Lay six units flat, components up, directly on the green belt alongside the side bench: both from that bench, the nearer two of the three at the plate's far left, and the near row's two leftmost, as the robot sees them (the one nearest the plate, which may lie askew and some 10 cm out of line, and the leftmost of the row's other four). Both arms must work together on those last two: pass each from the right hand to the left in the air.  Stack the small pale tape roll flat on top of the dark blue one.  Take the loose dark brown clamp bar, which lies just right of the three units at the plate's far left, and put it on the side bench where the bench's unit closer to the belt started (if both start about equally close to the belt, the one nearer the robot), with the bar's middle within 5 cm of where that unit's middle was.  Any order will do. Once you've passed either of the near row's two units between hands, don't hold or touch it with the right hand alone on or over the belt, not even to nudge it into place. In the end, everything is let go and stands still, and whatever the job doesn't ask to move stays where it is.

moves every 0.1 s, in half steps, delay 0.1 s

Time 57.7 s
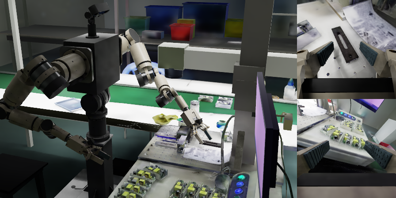C520 R455691574587537467477471407076e328651627 L574706650550564442425500434060e508646754

hold
hold
L500500500500500500460
L500500500500500500460
L500500500500500500460
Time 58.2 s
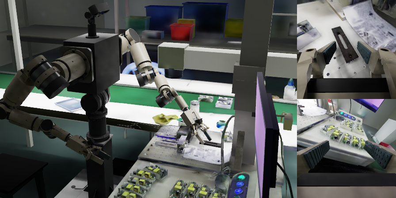C520 R455691574587537467477471407076e328651627 L574706650550564442425500434042e508646754

L501500502500500500468
L501500502500500500468
L500502500500500500468
L498488501
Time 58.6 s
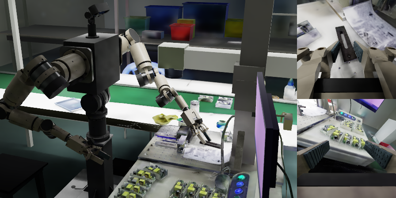C520 R455691574587537467477471407076e328651627 L574706650550564442425500434033e508647754

L499472503
L500450500
L500430500
L499414522
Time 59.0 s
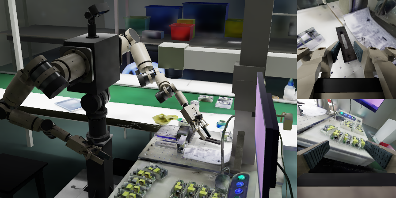C520 R455691574587537467477471407076e328651627 L573698650550564443425500434033e510647756

L499406543
L499420566
L498432582e514534557
L496438589e509534552
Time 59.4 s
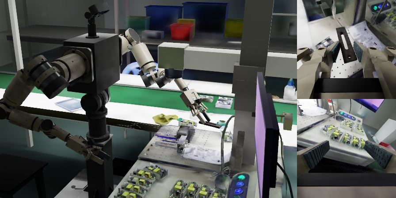C520 R455691574587537467477471407076e328651627 L573678664551564443425501434033e516650766

L494438588498498501490
L496436587
L498438586
L498436588
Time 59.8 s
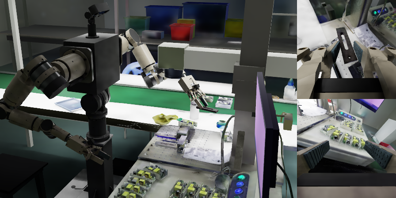C520 R455691574587537467477471407076e328651627 L572667680551564443425500433033e518653776

L496436589
L499462549e506500517
L502490510e495504498
hold
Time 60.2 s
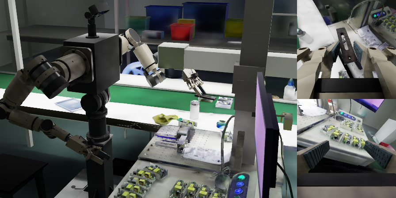C520 R455691574587537467477471407076e328651627 L572657694551564443425500433032e522652782

hold
hold
L505504507500498500490e500504506
L523514521496492500490e499512522
L547530542492484501490e498522546
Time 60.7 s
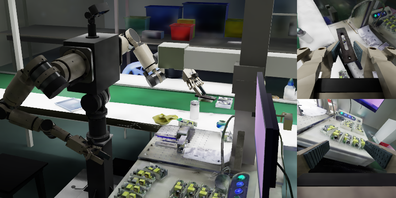C520 R455691574587537467477471407076e328651627 L574658695553563443427499432032e521654786

L567544567491476499490e497526567
L577552589490472497490e494530588
L583560610490470495490e487528605
L583560627490470491490e480524618
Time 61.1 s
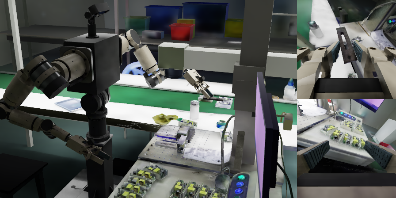C520 R455691574587537467477471407076e328651627 L588667710563558448440494420032e520659799

L574554637493476488490e475514629
L560548640494482485490e469500635
L543540635496488484490e465484636
L520534623501496485490e465466632
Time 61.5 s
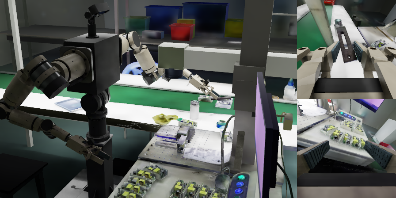C520 R455691574587537467477471407076e328651627 L603677739576547456453494412033e514660827

L497530603503506486490e465450626
L477532581507516491490e469434614
L456536561510524498490e475424599
L437540544512528504490e481416582
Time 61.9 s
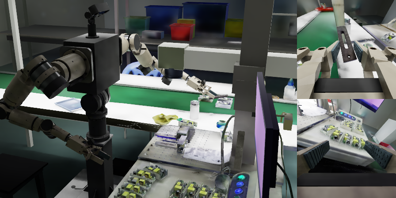C520 R455691574587537467477471407076e328651627 L601683758577542451446500416033e508649852

L424546532514530508490e487412564
L415552525516532513490e494414547
L412554522517530517490e500422534
L416550520515526518490e503432520
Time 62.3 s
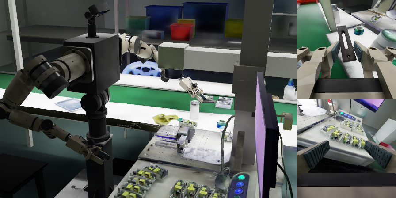C520 R455691574587537467477471407076e328651627 L584693764560552440428503431033e505631865

L426544519514522516490e507444512
L444534516511516513490e507458506
L467518510505510509490e503476503
L489506504e501492502
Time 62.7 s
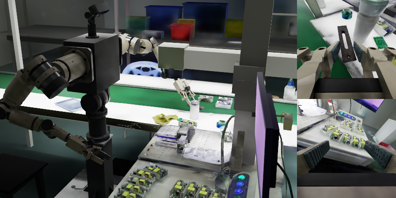C520 R455691574587537467477471407076e328651627 L570701767545563437418500442032e506621868

hold
hold
hold
hold
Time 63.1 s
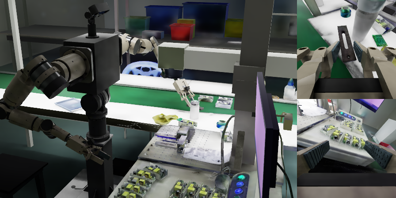C520 R455691574587537467477471407076e328651627 L569701768543564437418500443032e506620868

L497508499
L496514500
L496512500
L496512500501498497490
L497512499
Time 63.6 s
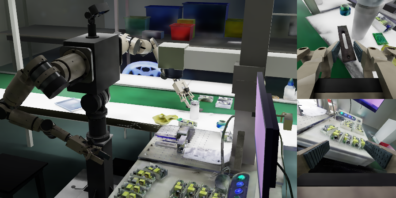C520 R455691574587537467477471407076e328651627 L568704768544564437418500443032e506622868

L496512500
L498508501
L497508499
L497508499
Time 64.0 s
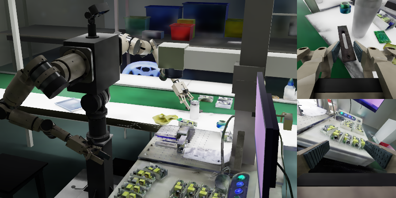C520 R455691574587537467477471407076e328651627 L568706768545564438418501442032e505625868

L497506499
L498506501
L498506501
L499506498
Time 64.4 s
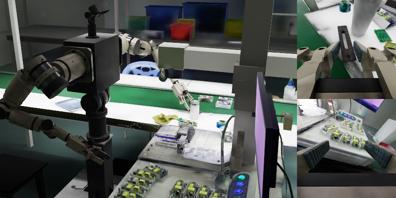C520 R455691574587537467477471407076e328651627 L567707768545564437418501442032e504626868

L499504498
L500502500
L500504500
L500506500
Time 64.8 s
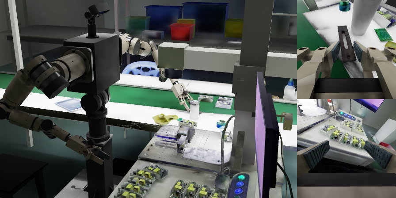C520 R455691574587537467477471407076e328651627 L567708767545564438418501442032e504627867

L500504500
L500504500e506496498
L500504500e506496498
L503504501
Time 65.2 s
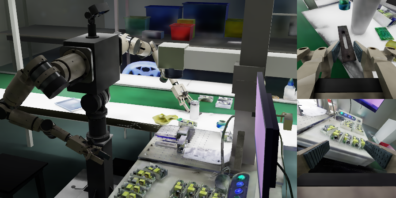C520 R455691574587537467477471407076e328651627 L567709767545564437418500442032e505628867

L500504500
L500504500
L500504500
hold
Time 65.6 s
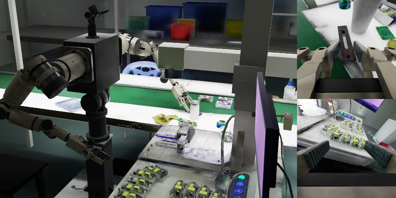C520 R455691574587537467477471407076e328651627 L567710768545564438418501442032e504628867

hold
hold
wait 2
L500500500500500500540
L500500500500500500540
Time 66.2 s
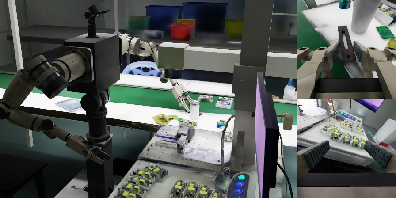C520 R455691574587537467477471407076e328651627 L567710768545564438418501442034e505628867

L502486499500500500538
L502474499500500500519
L500450500
L500432500
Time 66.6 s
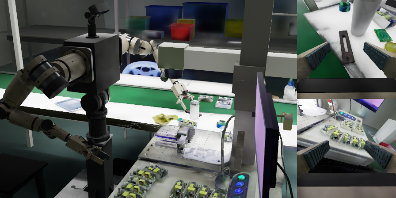C520 R455691574587537467477471407076e328651627 L567706767545564437418501442074e506624867

L521420492500492500500
L541410485501486502500
L562414473500480500500
L578424463499476498500
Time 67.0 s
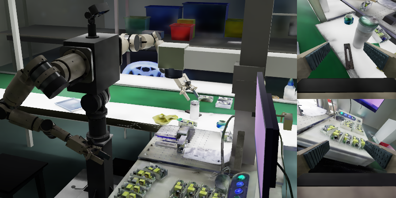C520 R455691574587537467477471407076e328651627 L574689766549565442423500436074e512610865

L578428457497480499500
L580428456497482499500
L580430458498484501500
L580430458498484501500
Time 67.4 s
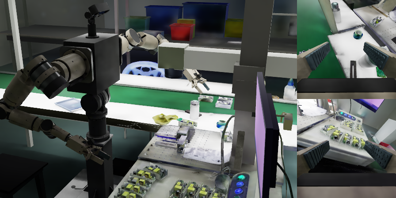C520 R455691574587537467477471407076e328651627 L591675758558565450435500424074e521614856

L581428460499484498500e545526432
L579430460499484498500e543530425
L542462474498490501500
L509486488
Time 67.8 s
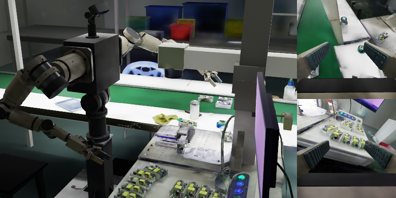C520 R455691574587537467477471407076e328651627 L607662751563565458444501417074e530618843

hold
hold
hold
L495508493500502500500e499508498
L483528472502506499500e501530487
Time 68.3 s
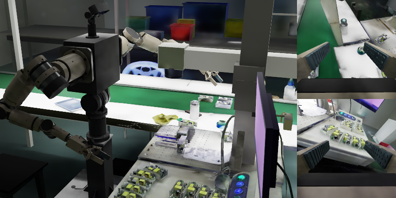C520 R455691574587537467477471407076e328651627 L607661750563565458444500417074e530619841

L467552446506512498500e503558467
L450570422507516495500e499584451
L434580407505518496500e489606440
L419584400501518497500e473624431
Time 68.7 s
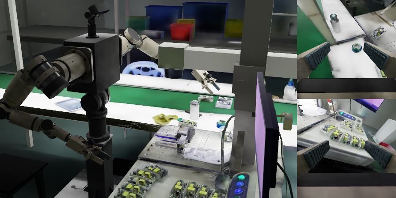C520 R455691574587537467477471407076e328651627 L599673737561565454437506423074e530633833

L408580402499514496500e451632424
L403574410497508497500e431634421
L403562427494500500500e409626421
L410552448492492503500e393614424
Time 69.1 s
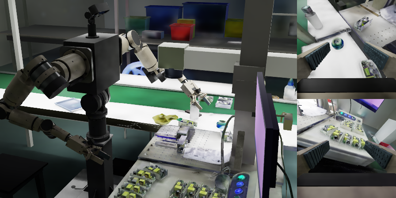C520 R455691574587537467477471407076e328651627 L578690716560562449431507428074e515662815

L421544470493488505500e385596429
L431538491494484507500e384576438
L443534508496480508500e390556444
L454528515499480509500e406536453
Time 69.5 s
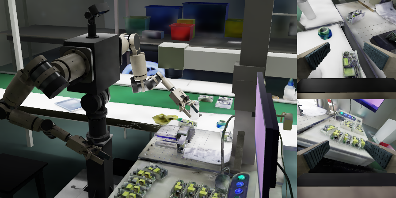C520 R455691574587537467477471407076e328651627 L565697713563561453439503421074e495678803

L466522517501484508500e430522466
L481514511500492504500e457512482
L493506505e483504495
hold
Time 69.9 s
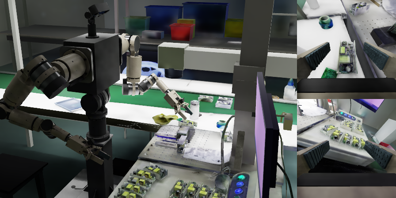C520 R455691574587537467477471407076e328651627 L559701715565564459446500416074e482683796

hold
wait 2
L500508500
L500514500
L500514500
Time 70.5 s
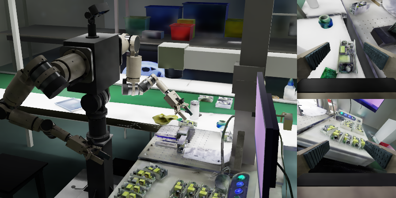C520 R455691574587537467477471407076e328651627 L559702715565564459446500416074e481683797

L500514500
L500514500e481504494
L500512500e480504492
L498510501
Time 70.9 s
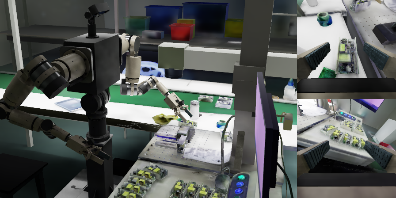C520 R455691574587537467477471407076e328651627 L559705715565564459446500416074e479684797

L500508500
L500510500
L500508500
L500508500
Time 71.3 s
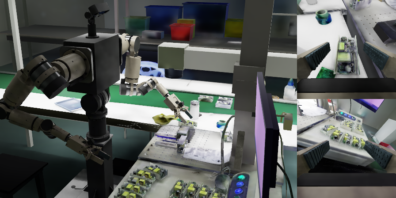C520 R455691574587537467477471407076e328651627 L559707715565564459446500416074e478684797

L500506500
L501506502
L501504502
L500504500e489502493
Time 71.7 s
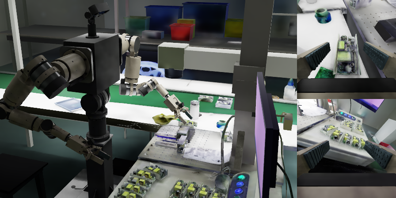C520 R455691574587537467477471407076e328651627 L559708715565564459446500416074e477684797

L500506500500502500500e489502493
L500506500
L500504500
L500504500
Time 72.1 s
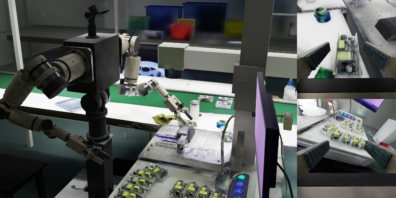C520 R455691574587537467477471407076e328651627 L559709715564564458446500416074e476685797

L500506500
L500506500
L500504500
L500504500
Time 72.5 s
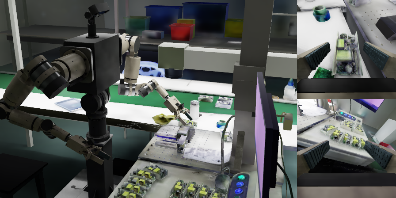C520 R455691574587537467477471407076e328651627 L559710715564564458446500416074e476685797

L500504500
hold
hold
hold
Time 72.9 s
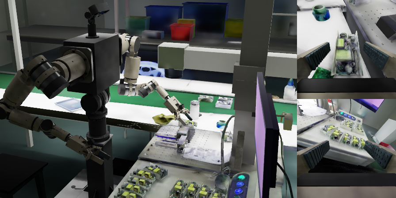C520 R455691574587537467477471407076e328651627 L559710715564564458446500416074e475685797

hold
L501502502500500500460
L501500502500500500460
L500500500500500500460
L500500500500500500460
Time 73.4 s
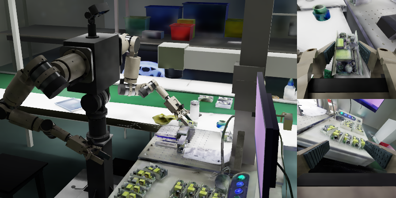C520 R455691574587537467477471407076e328651627 L559710715564564458446500416049e475685798

L500500500500500500460
L500500500500500500460
L500486500
L500472500
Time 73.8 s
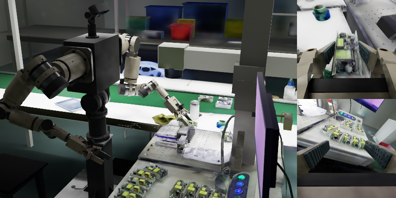C520 R455691574587537467477471407076e328651627 L559710715564564458446500416049e476685797

L501448497
L501430497
L522414502500494500490
L545404507500490500490
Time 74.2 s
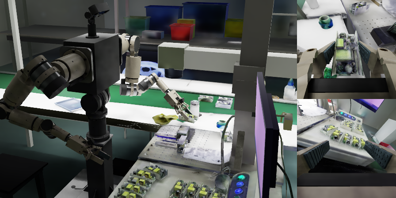C520 R455691574587537467477471407076e328651627 L560698716565565460447500415049e480683792

L567414509499492498490
L582428515499494498490
L588432519499494498490
L588432519499494498490
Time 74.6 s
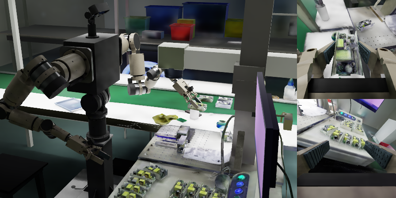C520 R455691574587537467477471407076e328651627 L575682719567565463452500413049e494675784

L588432519500492500490
L588432519500492500490
L550458509
L513486501
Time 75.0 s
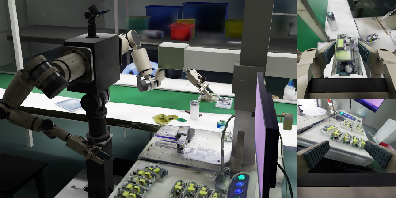C520 R455691574587537467477471407076e328651627 L592669722568565467456500410049e508665780

hold
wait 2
L504508505e499504509
L518530519e500510530
L535558538503500501490e503516554
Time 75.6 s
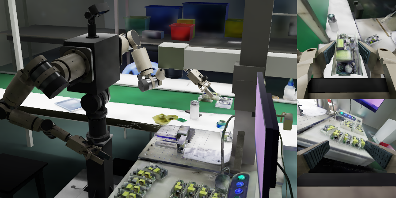C520 R455691574587537467477471407076e328651627 L594669723569564466456500410049e509665782

L547582559505500502490e504518575
L553598581e501518591
L557604603503496503490e498514605
L557600622503492503490e498504610
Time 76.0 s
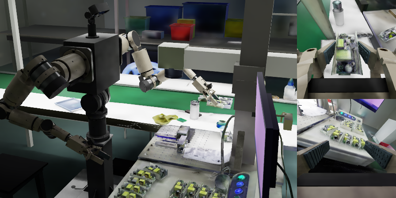C520 R455691574587537467477471407076e328651627 L604687737568566467456501410049e509668799

L556586635501492502490e494496611
L552570641498492501490e490490606
L546550637499490498490e490484593
L538534620499490496490e490482578
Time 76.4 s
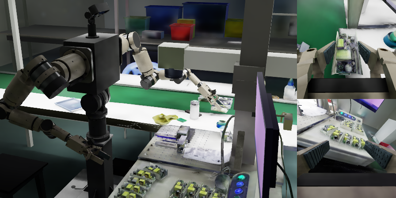C520 R455691574587537467477471407076e328651627 L616704764569566471461500408049e508667821

L528518594499492496490e492484558
L515508558e495488534
L506502521e499496513
L501500504
